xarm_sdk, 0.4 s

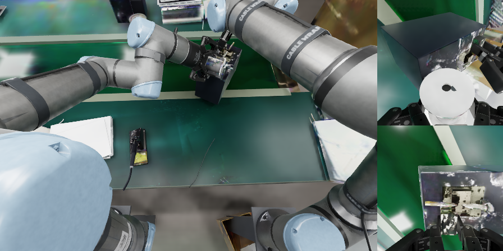R 677 -123 220, 10 20 -97, -90 44 0, 27. L 542 -90 246, 27 -72 -64, 67 -33 66, 69. Camera 56 -1 747, 44 2 -90, 1 -100 -1
right.set_servo_cartesian([677.2, -123.3, 220.5, -179.8, 13.3, -116.2])
right.set_gripper_position(264)
left.set_servo_cartesian([542.0, -90.4, 246.5, 133.7, 23.2, 41.2])
left.set_gripper_position(666)

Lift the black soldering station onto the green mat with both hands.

right.set_servo_cartesian([646.0, -132.4, 220.7, -180.4, 13.4, -126.7])
right.set_gripper_position(3)
left.set_servo_cartesian([523.2, -77.2, 244.5, 135.6, 24.2, 31.4])
left.set_gripper_position(278)
